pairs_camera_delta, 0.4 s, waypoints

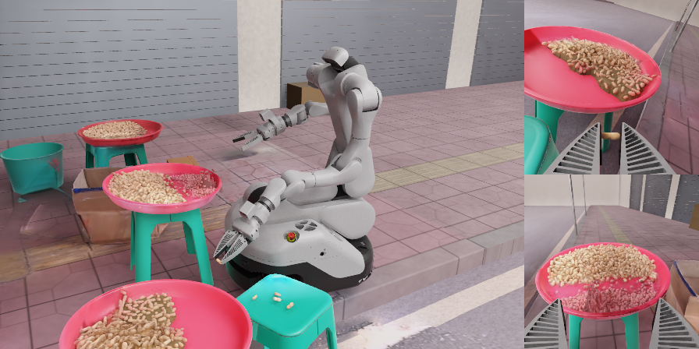R -108 -143 2166, -87 45 -20, -37 -32 87, 119. L -143 286 1586, -60 68 -42, -78 -41 47, 25. Camera 1231, 0 -94 -34

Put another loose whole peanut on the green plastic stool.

L: position x=+216 y=+87 z=-57 rotation rx=-2.4 ry=-12.9 rz=-16.4 grip=-2
